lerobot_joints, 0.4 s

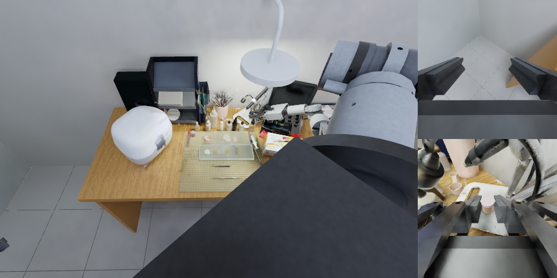R joints 88 -68 -19 -34 76 63 -105, 561 -779 40, 78 18 -59, 22 -98 -1, 22. L joints 77 97 -98 -80 11 44 -17, 695 469 83, 73 -1 -68, 1 -100 2, 74. Torso joints 59. Base. Head -40 52. Camera 94 -39 873, 47 -40 -79, -65 -76 0
{"right_j1.pos": 88.4, "right_j2.pos": -68.3, "right_j3.pos": -18.8, "right_j4.pos": -34.4, "right_j5.pos": 75.7, "right_j6.pos": 63.2, "right_j7.pos": -105.0, "right_grip.pos": 29, "left_j1.pos": 77.4, "left_j2.pos": 96.7, "left_j3.pos": -98.1, "left_j4.pos": -80.4, "left_j5.pos": 11.0, "left_j6.pos": 44.3, "left_j7.pos": -17.2, "left_grip.pos": 100, "t1.pos": 59.0, "forward.pos": 0.0, "left.pos": 0.0, "turn_left.pos": 0.0, "pan.pos": -40.4, "tilt.pos": 52.0}

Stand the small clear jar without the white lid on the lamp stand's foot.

{"right_j1.pos": 89.7, "right_j2.pos": -67.2, "right_j3.pos": -18.8, "right_j4.pos": -31.2, "right_j5.pos": 75.7, "right_j6.pos": 62.5, "right_j7.pos": -107.1, "right_grip.pos": 23, "left_j1.pos": 77.4, "left_j2.pos": 96.7, "left_j3.pos": -98.1, "left_j4.pos": -80.4, "left_j5.pos": 11.0, "left_j6.pos": 44.3, "left_j7.pos": -17.2, "left_grip.pos": 100, "t1.pos": 59.0, "forward.pos": 0.0, "left.pos": 0.0, "turn_left.pos": 0.0, "pan.pos": -40.3, "tilt.pos": 52.0}
